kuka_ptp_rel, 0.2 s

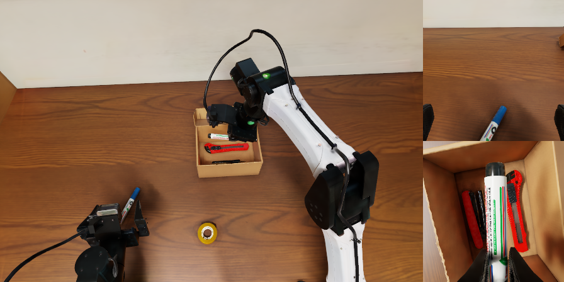R joints 23 128 123 -76 -15 -57, 422 -28 149, 5 30 -95, 99 -13 1, 14. L joints 0 2 5 -19 -4 2, 232 271 149, 96 11 -27, 9 -99 -8, 93. Camera 43 31 792, 50 0 -87, -4 -100 -2

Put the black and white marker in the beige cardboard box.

R: PTP_REL {A1 0.53, A2 2.71, A3 4.74, A4 -2.19, A5 -0.16, A6 -1.34}
R: GRIP(0.0)
